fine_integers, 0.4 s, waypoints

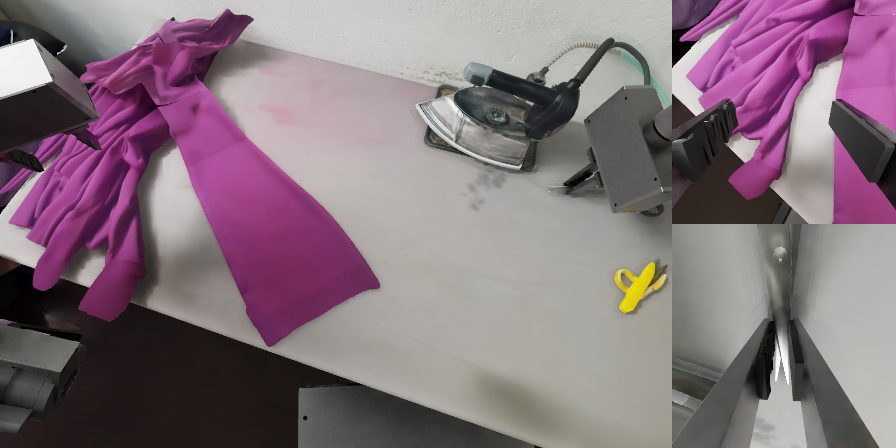R 529 -271 19, 9 0 -100, -100 -1 -9, 10. L 513 523 175, 31 14 -94, 43 -90 0, 68. Camera 239 182 551, 39 -3 -92, -3 -100 2
52950,-27101,1870,-21853,21713,-998,993,51252,52341,17453,-29481,-6701,-5266,6758

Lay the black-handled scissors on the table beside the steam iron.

48075,-23430,1870,-21892,21716,-980,0,51259,52294,17382,-29446,-6769,-5195,6762
